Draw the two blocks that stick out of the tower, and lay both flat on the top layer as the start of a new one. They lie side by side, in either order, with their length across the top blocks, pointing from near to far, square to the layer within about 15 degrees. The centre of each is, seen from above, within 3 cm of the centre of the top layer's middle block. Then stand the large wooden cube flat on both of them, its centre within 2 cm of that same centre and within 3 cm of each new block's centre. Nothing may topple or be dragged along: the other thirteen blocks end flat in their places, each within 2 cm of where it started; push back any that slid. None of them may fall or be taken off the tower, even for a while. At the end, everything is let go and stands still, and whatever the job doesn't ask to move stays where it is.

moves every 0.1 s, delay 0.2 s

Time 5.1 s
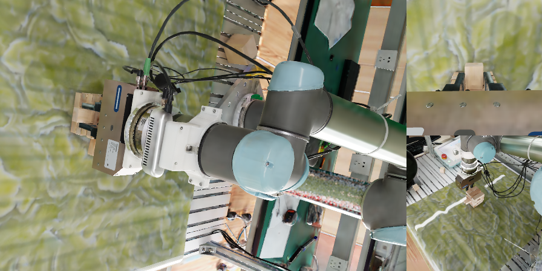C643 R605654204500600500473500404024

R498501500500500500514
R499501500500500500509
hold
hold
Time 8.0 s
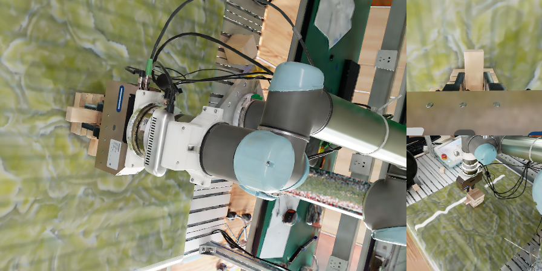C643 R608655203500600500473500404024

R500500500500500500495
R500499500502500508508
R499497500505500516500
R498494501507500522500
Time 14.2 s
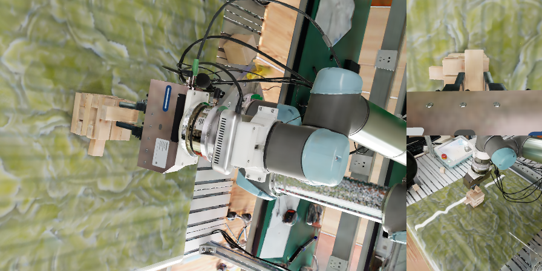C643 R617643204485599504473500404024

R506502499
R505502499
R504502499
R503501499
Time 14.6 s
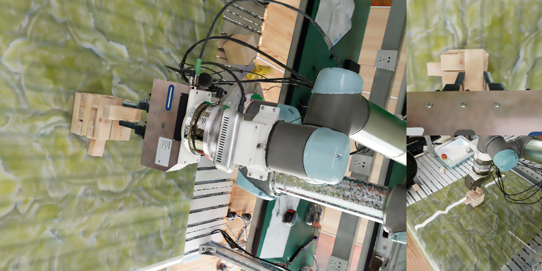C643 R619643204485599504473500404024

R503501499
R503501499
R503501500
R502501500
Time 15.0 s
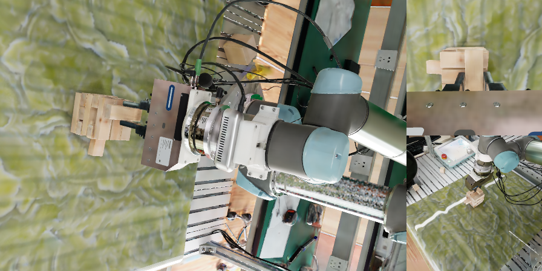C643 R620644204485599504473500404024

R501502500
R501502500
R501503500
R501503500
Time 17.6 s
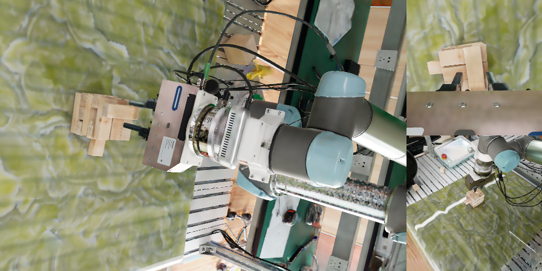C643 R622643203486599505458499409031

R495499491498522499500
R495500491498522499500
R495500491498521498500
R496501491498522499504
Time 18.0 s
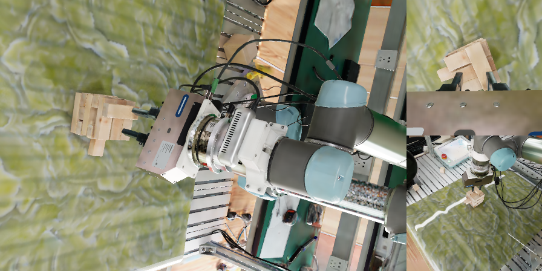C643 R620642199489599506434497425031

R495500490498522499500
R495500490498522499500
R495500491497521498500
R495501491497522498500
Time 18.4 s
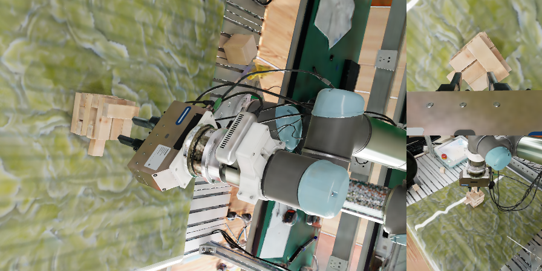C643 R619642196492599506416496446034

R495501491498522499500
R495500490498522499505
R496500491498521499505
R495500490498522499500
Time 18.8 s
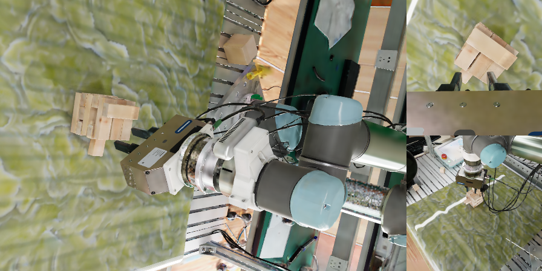C643 R617642193495600505405497468034

R495501490498522499500
R495503491498522499500
R496505492497521498500
R496507492498522498500
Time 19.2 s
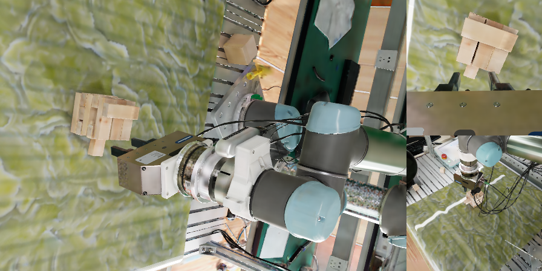C643 R616642189497600503400497499038

R497508494498522499500
R498510496499516499500
R499510499499509500500
R500511500499504499500
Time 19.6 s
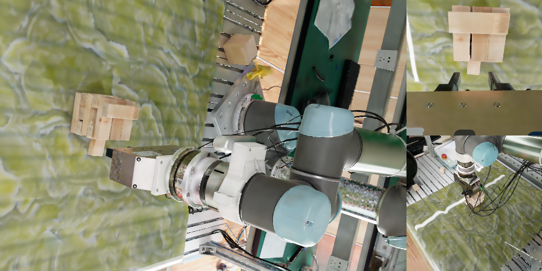C643 R615644186500600501404499526038

R500508500
R500508500
R500507500
R500508501
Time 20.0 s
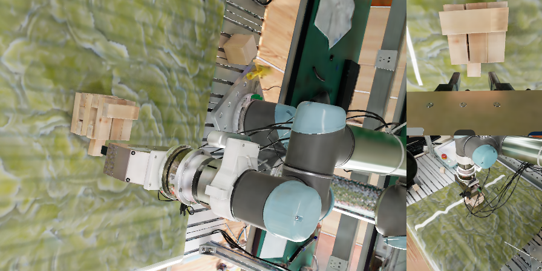C643 R614647186500600500405500532038

R500507501
R500507501
R501507500
R501506500
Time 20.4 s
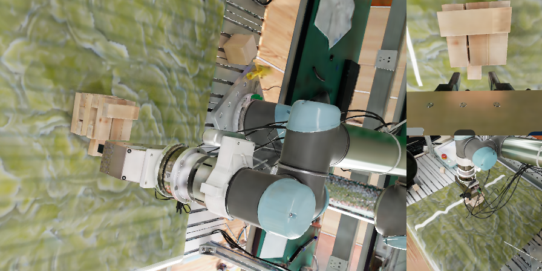C643 R614649187500600500405500532038

R501506500
R500505501
R500505501
R500504500
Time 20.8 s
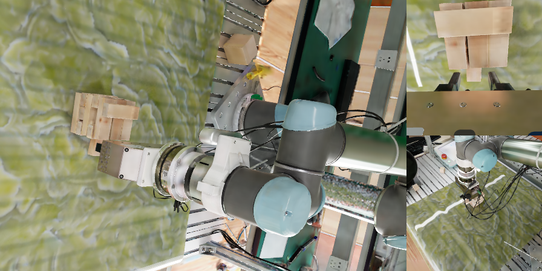C643 R615651187500600500405500532038

R500504500
R500504500
R500504500
R500504500
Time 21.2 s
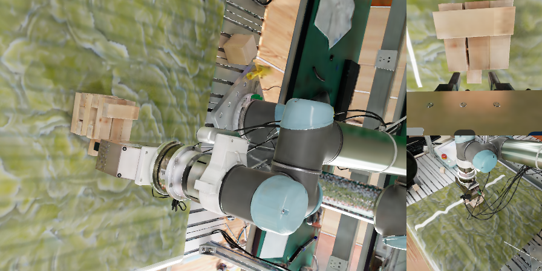C643 R615652187500600500405500532038

R501505500
R501505500
R501504501
R500504501
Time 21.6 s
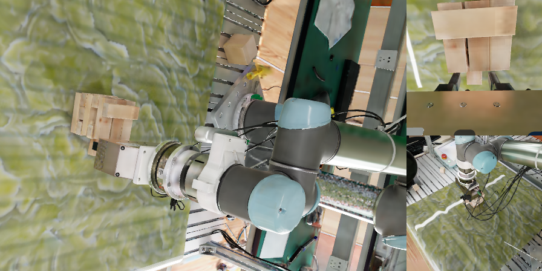C643 R615653187500600500405500532038

R500504500
R500503500
hold
hold
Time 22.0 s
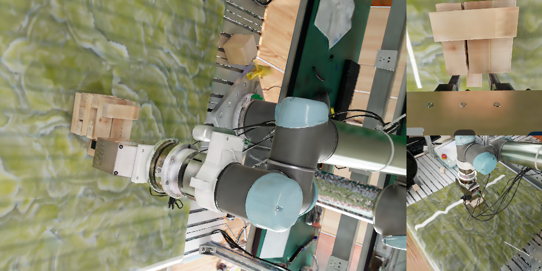C643 R615654187500600500405500532038

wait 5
R500502500
R500503500
R500504501
R500504501
R500504501
R501503500
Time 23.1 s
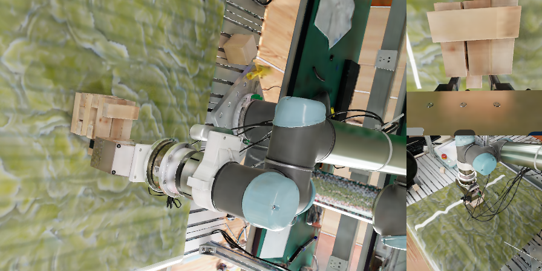C643 R615655187500600500405500532038

R501503500
R501502501
R500502501
R500503501
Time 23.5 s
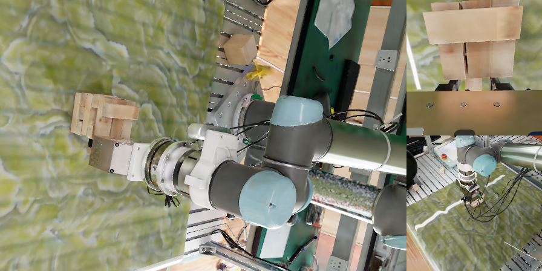C643 R615656187501600500405501532038

R500503500
R500503500
R500503500
R500503501
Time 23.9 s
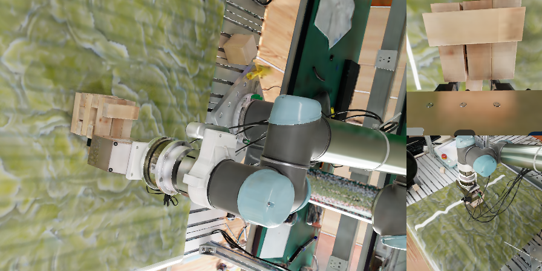C643 R615657188500600500405500532038

R500503501
R500502500500500500494
R500501500500500500494
R500500500500500500488
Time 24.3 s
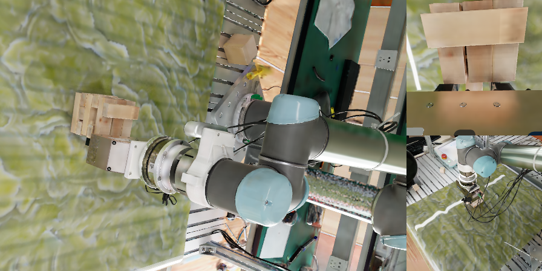C643 R615658188500600500405500532037

R500500500500500500488
R500500500500500500488
R500500500500500500488
R500500500500500500494
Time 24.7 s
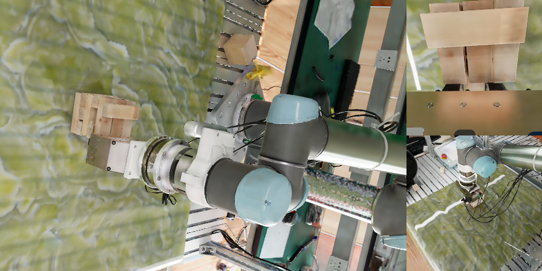C643 R615658188500600500405500532024

R500500500500500500494
R500500500500500500494
R500500500500500500504
hold
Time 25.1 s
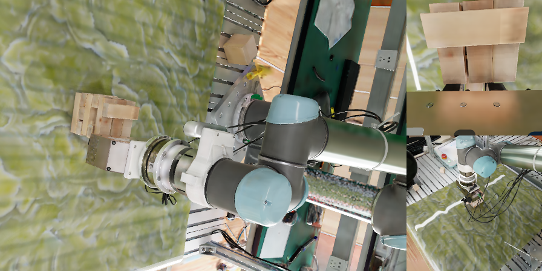C643 R615658188500600500405500532024

hold
R500500498500500500507
R499499496
R498499492
R496499490
R496499492
R497500495
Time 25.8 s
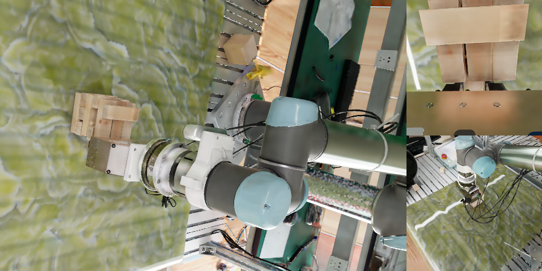C643 R615658187501600500405501532024

R499500498500500501514
R499499499500500501510
hold
hold
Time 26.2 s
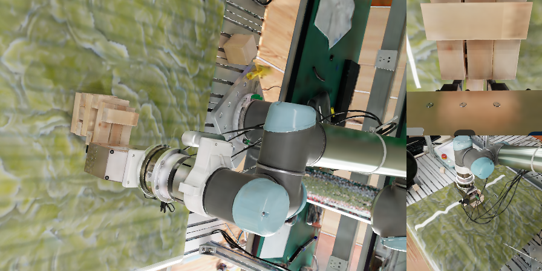C643 R614658184500600500405500532031

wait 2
R501499505
R503500509
R504500512
R505501511
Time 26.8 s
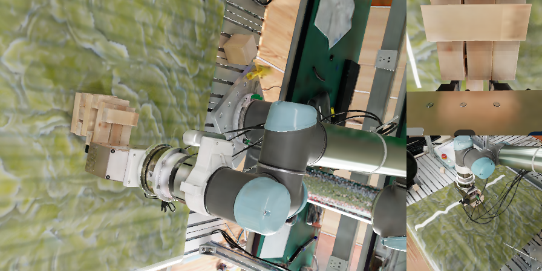C643 R614658185500600500405500532034

R504500508
R503501506
R501501502
R501501500
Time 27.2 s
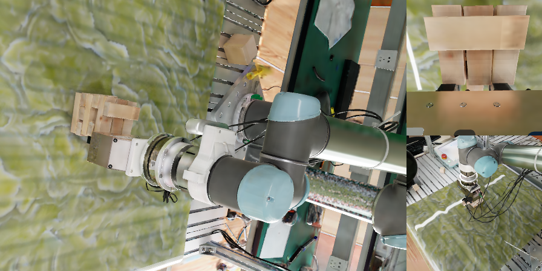C643 R615658189500600500405500532034

R499501495
R497502491
R498502492500500499495
R499502496500500499495
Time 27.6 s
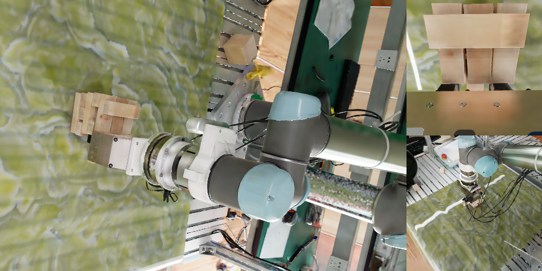C643 R615658188500600500405500532034

R500501500500500500494
R500501500500500500494
R500501500500500500494
R501501500500500500494
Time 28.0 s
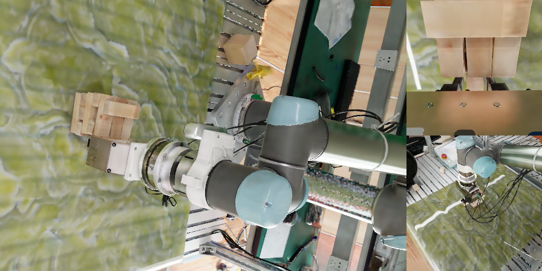C643 R615658187500600500405500532029

R500501500500500500494
R500501500500500500495
R500500500500500500495
R500498499492500503507
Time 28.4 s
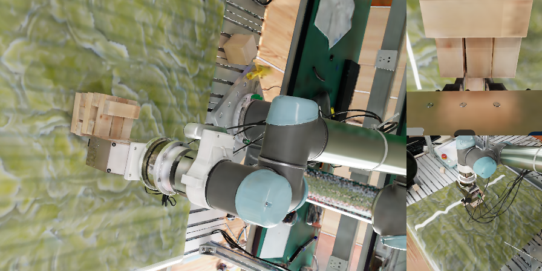C643 R615658187500600500405500532024

R500496498484500505500
R499494497479500508500
R499494496479500508500
R499494495482500507500
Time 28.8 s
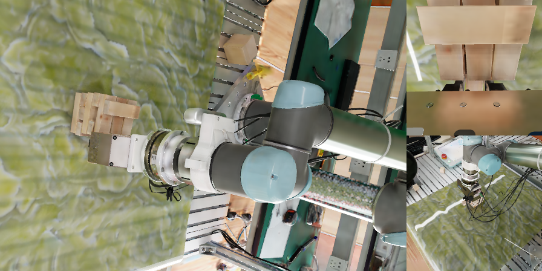C643 R615657187496599487405500532024

R499494494484500505500
R498497493490499503500
R498499494494500502500
R497500494497500501500
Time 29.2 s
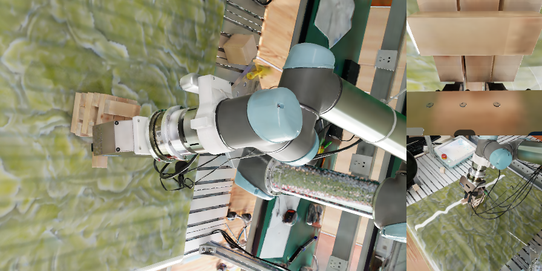C643 R614655185489593466405500532024

R498500496
R499500496
R499499496499500501500
R498499495
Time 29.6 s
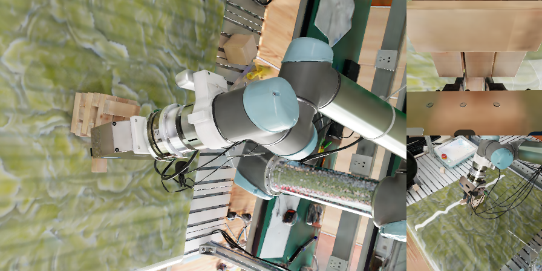C643 R613655183488591462405501532024

R498499495
R498500496
R499500496499500500500
R499500497
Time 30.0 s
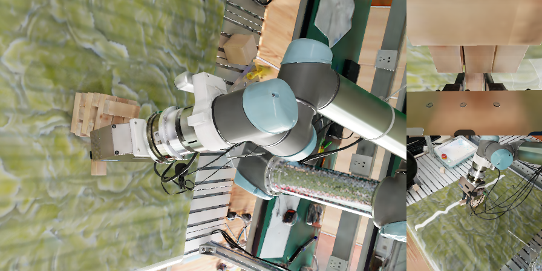C643 R613655182487591461405500532024

R500500497
R499500498
R498500497
R498499497
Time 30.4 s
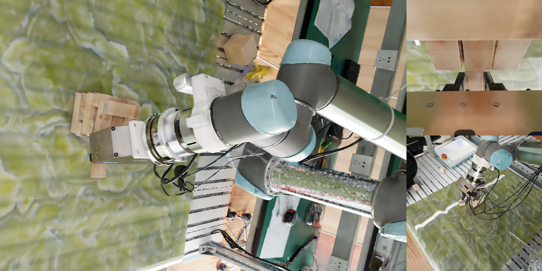C643 R613655180487591460405501532024

R498500497
R498499497
R498499497
R499499497
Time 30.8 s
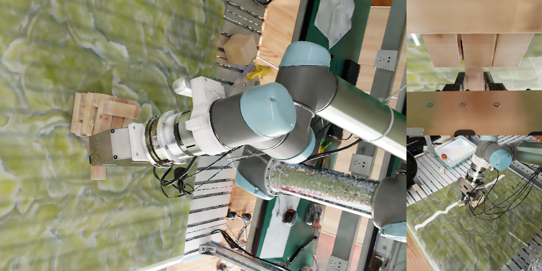C643 R612655179487591460405501532024

R498500498
R499500498
hold
hold
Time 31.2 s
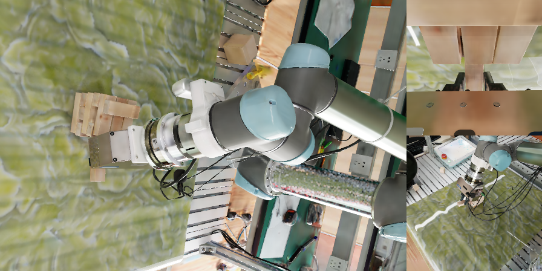C643 R612655179487591460405501532024

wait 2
R499494499501492501500
R499489498503484502500
R499485498504479502500
R500486498504479502500
R500486499504479502500
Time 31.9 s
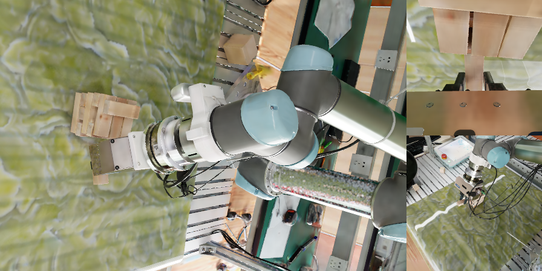C643 R612653178490591460402498520024

R500486499504478502500
R499486499504479501500
R499486499504479501500
R499486500504479501500
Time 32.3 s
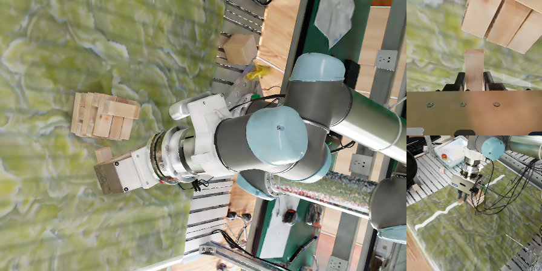C643 R612648177497593463400496496024

R500486500504479502500
R501487503504479502500
R503489506504479502500
R505493511504478501500
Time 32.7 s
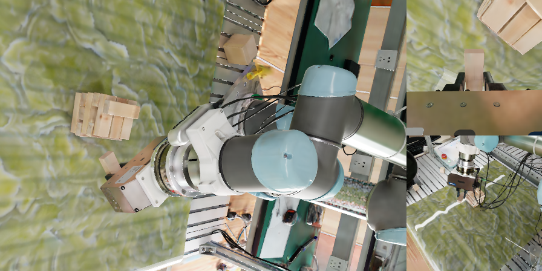C643 R612642177505595469406494467024

R506496513504479501500
R506499515504479502500
R505501514504479502500
R505502514504478502500
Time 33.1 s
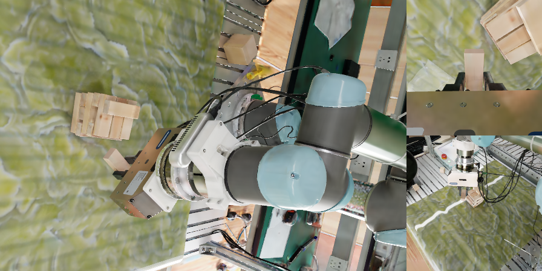C643 R614639181511596476419495442024

R505501514504479502500
R506501515504479502500
R506501514504479501500
R504501509503486501500
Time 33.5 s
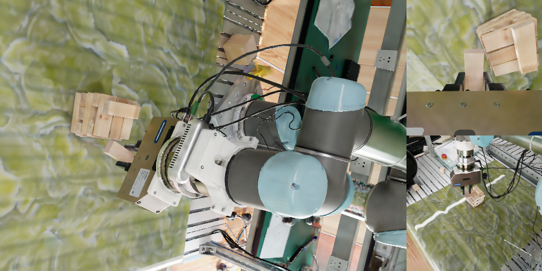C643 R615640186514598484437496422024

R503501508502488501500
R504501509502488501500
R504500510502486501500
R504500509502490501500
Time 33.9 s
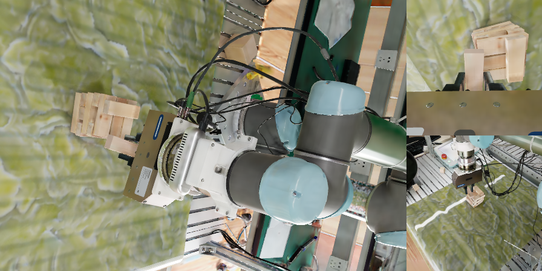C643 R617640189515598490454498411024

R503501508501494501500
R504502508501496500500
R503501508501496500500
R502501506501497500500
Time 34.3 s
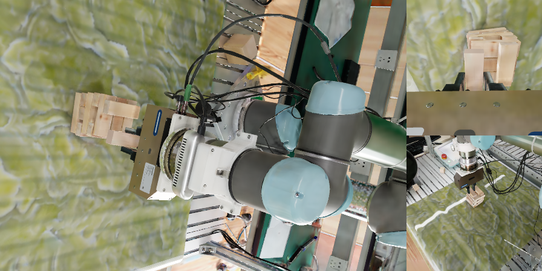C643 R618641193515599494465500406024

R502502504
R502504503
R501504503
R501504503
